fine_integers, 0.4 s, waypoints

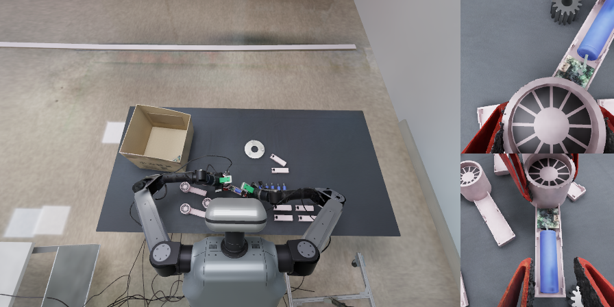R 312 -67 121, 30 64 -71, 91 -42 0, 33. L 362 35 87, 5 -56 -83, -100 -8 -1, 58. Camera 73 28 1246, 39 -2 -92, -1 -100 2
31152,-6697,12087,-21696,-13817,-8968,3293,36179,3473,8701,19624,-18192,6145,5777

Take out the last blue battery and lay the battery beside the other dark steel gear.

31485,-6161,12168,-21700,-13856,-8931,3244,36271,3524,8707,19530,-18183,6235,1732
